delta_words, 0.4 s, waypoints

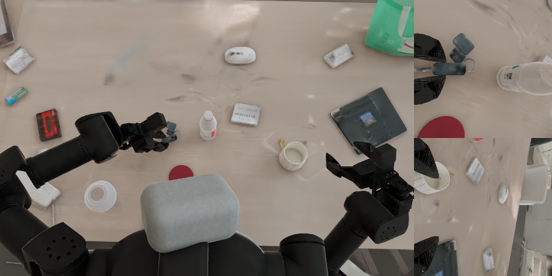R 412 1074 364, -30 58 75, 93 0 38, 92. L -149 1232 441, 46 85 25, 37 7 -92, 21. Camera 1274, 0 94 34, 100 0 0

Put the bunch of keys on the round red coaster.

L right 35 up 3 near 126 tipnear 4 cw 20 tipleft 1 close 21
